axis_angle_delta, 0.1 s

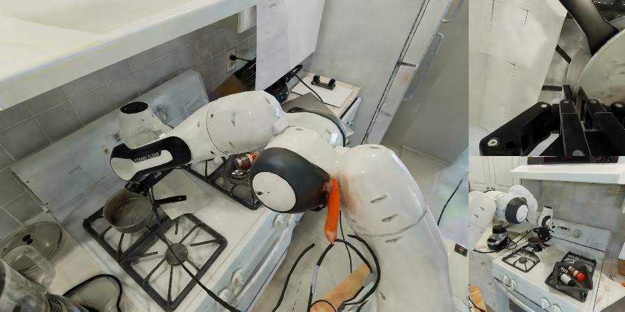R 691 309 80, 5 16 -99, -42 90 12, 5. Camera 75 339 786, 59 -38 -71, -55 -83 -1

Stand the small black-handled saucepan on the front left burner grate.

position: -4.2 -1.6 2.2; rotation: -0.02 0.99 -0.13 0.9; gripper: 0.0
